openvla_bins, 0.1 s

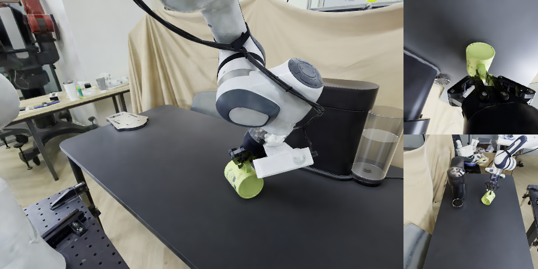R 124 84 643, -14 55 82, -94 17 -28, 17. Camera 472, -6 -89 -45

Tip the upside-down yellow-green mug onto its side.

128 130 129 128 128 128 0
